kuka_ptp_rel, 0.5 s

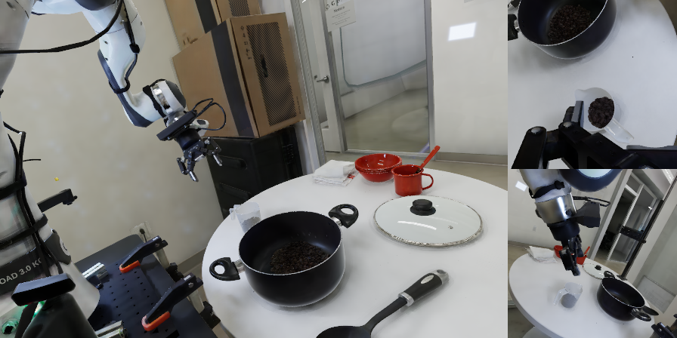R joints 19 36 23 -107 -40 102 12, 446 236 226, -7 -65 -76, -80 48 -34, 88. Camera 119 -521 470, 52 79 -31, 76 -60 -24

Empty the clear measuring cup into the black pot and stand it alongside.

PTP_REL {A1 8.33, A2 13.82, A3 -2.38, A4 14.06, A5 -6.27, A6 -8.61, A7 -10.51}
